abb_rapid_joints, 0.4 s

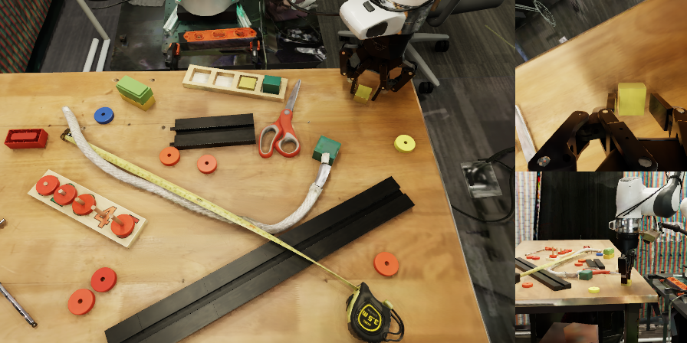R joints 29 17 10 -124 -5 141 68, 443 352 22, 1 0 -100, 44 90 0, 37. Camera 892 125 541, -46 1 -89, 3 100 -1
MoveAbsJ [29.1,16.6,9.7,-124.3,-5.3,141.2,68.4], vmax, fine, tool0;
g_MoveTo 37.3;

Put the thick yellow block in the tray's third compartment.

MoveAbsJ [29.1,16.6,9.7,-124.2,-5.3,141.1,68.4], vmax, fine, tool0;
g_MoveTo 0.1;
